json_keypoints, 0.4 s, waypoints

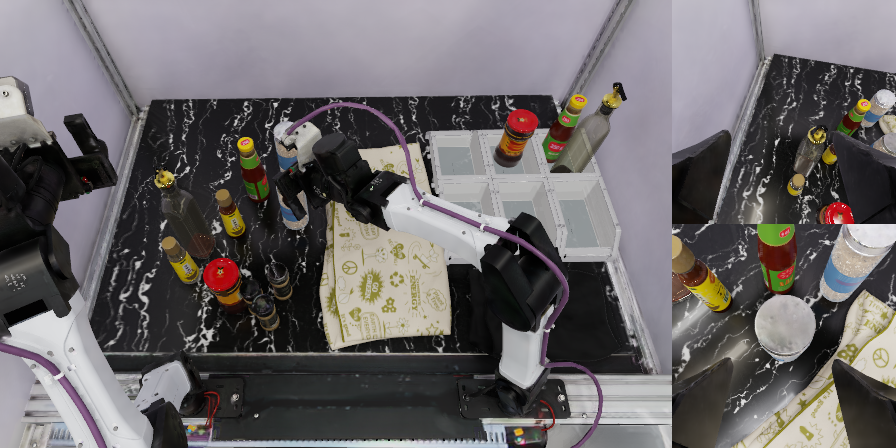R 369 94 176, 58 63 -51, 74 -68 0, 84. L 230 380 462, 96 21 -20, 22 -98 1, 86. Camera -177 6 953, 51 2 -86, 0 -100 -2
{"right": {"points": [299.5, 17.6, 236.8, 330.9, 128.8, 175.4, 407.8, 58.3, 175.7]}, "left": {"points": [114.9, 354.7, 486.5, 241.2, 328.0, 462.7, 218.2, 431.8, 462.1]}}

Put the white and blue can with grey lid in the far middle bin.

{"right": {"points": [332.9, 50.1, 183.0, 364.0, 161.3, 121.3, 441.3, 90.4, 121.6]}, "left": {"points": [115.0, 354.6, 486.7, 241.3, 327.8, 462.9, 218.4, 431.7, 462.3]}}
